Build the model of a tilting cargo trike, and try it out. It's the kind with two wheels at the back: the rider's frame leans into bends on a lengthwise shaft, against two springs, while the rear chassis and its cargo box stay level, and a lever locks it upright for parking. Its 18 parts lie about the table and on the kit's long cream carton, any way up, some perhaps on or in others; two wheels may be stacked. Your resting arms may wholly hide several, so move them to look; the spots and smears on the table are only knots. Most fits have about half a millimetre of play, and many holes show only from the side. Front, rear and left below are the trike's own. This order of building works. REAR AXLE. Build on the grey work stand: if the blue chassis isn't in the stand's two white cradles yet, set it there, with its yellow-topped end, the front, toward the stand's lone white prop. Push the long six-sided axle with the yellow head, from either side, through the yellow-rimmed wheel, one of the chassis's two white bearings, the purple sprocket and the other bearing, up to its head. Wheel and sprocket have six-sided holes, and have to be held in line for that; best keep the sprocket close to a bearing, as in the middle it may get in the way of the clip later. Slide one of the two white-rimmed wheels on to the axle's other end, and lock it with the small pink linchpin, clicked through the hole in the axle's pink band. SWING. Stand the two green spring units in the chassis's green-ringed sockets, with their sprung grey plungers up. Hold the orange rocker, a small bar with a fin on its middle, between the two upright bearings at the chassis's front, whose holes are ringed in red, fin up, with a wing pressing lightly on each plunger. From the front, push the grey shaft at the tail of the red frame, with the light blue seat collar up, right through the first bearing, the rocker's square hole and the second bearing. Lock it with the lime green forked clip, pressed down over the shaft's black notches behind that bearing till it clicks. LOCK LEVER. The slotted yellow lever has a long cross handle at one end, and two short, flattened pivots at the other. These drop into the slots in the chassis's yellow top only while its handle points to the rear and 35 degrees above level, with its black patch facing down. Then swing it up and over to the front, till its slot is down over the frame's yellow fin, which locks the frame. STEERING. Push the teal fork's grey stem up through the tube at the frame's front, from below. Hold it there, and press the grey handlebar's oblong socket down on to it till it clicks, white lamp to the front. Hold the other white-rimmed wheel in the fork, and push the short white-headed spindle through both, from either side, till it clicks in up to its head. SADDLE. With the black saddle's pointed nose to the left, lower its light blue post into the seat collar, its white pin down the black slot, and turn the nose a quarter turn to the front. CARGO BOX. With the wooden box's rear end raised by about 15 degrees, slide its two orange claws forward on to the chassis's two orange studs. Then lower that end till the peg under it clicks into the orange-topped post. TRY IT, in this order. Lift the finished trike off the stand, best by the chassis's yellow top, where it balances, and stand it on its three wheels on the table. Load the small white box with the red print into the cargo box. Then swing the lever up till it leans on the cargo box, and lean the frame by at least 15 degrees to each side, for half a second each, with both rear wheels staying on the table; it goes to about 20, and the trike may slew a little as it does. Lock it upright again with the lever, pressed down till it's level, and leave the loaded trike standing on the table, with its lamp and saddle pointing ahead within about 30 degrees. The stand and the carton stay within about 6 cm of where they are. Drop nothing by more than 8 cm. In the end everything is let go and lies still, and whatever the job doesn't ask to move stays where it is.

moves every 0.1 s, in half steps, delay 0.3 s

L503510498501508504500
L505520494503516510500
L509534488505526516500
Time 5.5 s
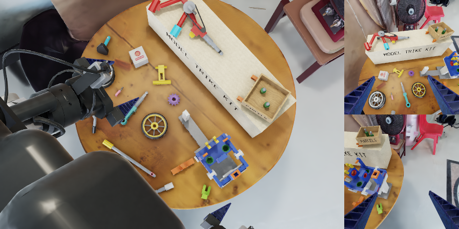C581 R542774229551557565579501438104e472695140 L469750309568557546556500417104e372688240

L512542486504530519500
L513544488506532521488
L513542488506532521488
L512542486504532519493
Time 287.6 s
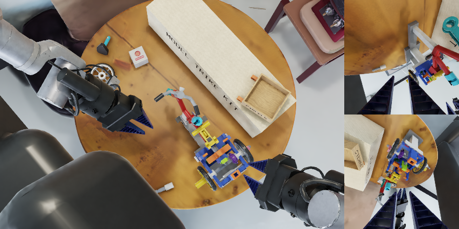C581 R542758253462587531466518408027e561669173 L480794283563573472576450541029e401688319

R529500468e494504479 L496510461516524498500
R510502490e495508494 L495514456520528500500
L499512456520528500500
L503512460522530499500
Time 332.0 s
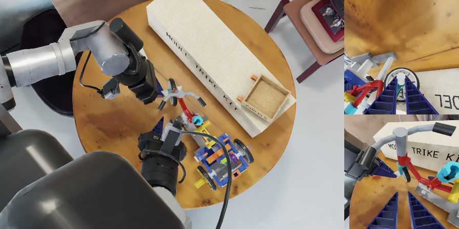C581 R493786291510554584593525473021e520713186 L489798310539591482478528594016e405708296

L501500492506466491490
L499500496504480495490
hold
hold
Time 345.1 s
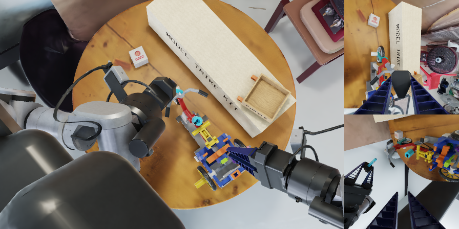C581 R528747267430558543531578446021e563664194 L494745304526579555563443552036e417716279

L521506484513532518490
L520508487513532518490
L519510488514532519490
L519512488513532518490
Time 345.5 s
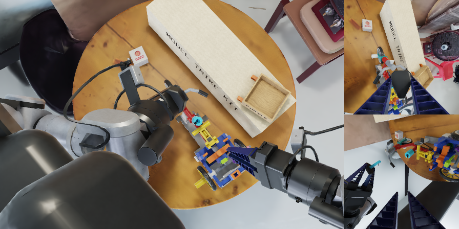C581 R528747267430558543531578446021e563664193 L498746300528579555580449531036e421717276

L517514490513532518490
L518512491514532519490e514500502
L520512490514532519490e516500498
L520512487513530518490
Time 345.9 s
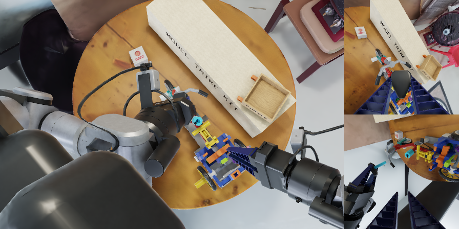C581 R528747267430558543531578446021e563664193 L502748297531577555592461503036e424716279

L520512487515530516490
L519512488516532518490
L519512488514532519490
L520512490514530519490e516498501
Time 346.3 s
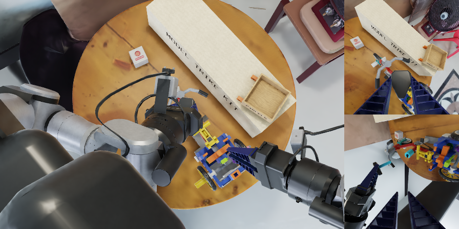C581 R528747267430558543531578446021e563664193 L506751294533576556594474478036e427716281

L518512491516530518490e513498498
L519514486515530516490
L520514487514532519490
L519512488514532519490
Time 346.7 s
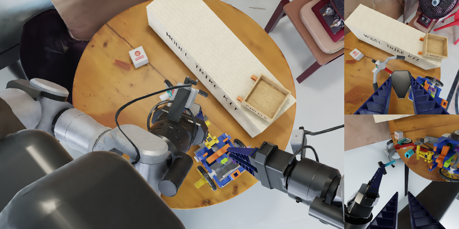C581 R528747267430558543531578446021e563664193 L509754292535575556589491455036e431715283

L520512490516532518490
L518514491516530518490
L517512492515528516490e514498499
L512508493510518510490e506500495
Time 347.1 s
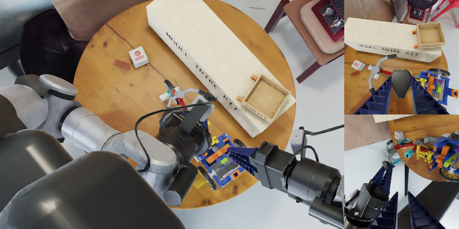C581 R528747267430558543531578446021e563664193 L513756289538575555578506438036e434714285

L506510495506510505490
L506512498506510505490
L507510500504510505490
L506510501504508505490
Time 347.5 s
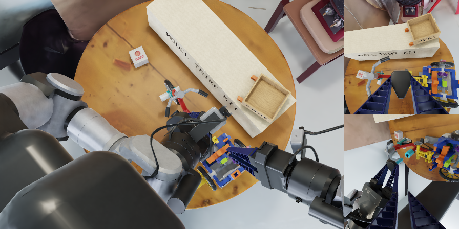C581 R528747267430558543531578446021e563664193 L515759287539574555565520427036e437713285

L504508502505508504490
L503510500506508505490
L504508502505506504490
L504504502
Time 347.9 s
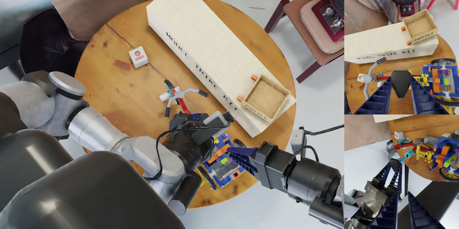C581 R528747267430558543531578446021e563664193 L516761286541574554559524423036e438713286

Le497504492
Le497504492
hold
hold
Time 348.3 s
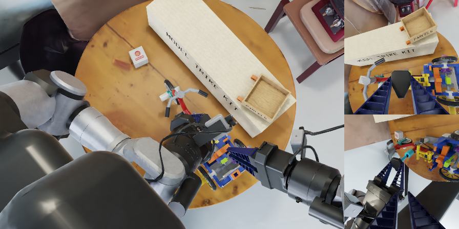C581 R528747267430558543531578446021e563664193 L517762287541573555557527422036e438713286

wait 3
L497506500502502496490
L496514501502502493490
L490520503
L494518505
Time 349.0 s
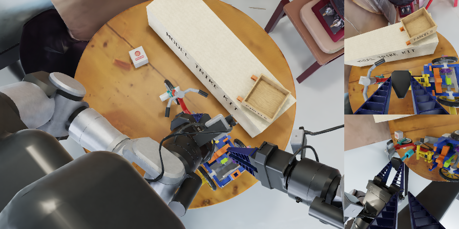C581 R528747267430558543531578446021e563664193 L517762287542573555557526422036e437713285

L495518506
L495518506
L494514502
L496512501
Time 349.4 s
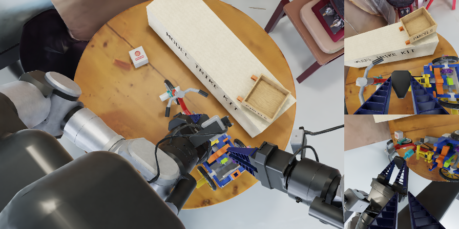C581 R528747267430558543531578446021e563664193 L516765287544571555557525422036e435714286

L497512502
L497512502
L497512502
L497514502
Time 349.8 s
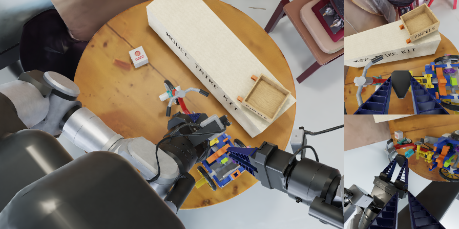C581 R528747267430558543531578446021e563664193 L516768288543571555557525422036e434714286

L497514502
L497508500
L497504500
hold
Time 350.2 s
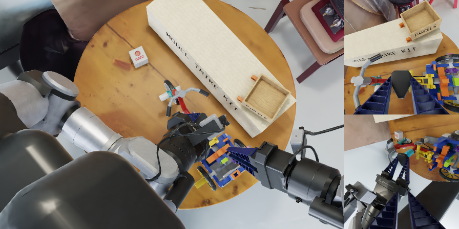C581 R528747267430558543531578446021e563664193 L515770288543571555557525422036e434714286

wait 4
L500502500
L501502502499502498490
L502502499497518502490
L500502497493532508490
L499502496492536509490
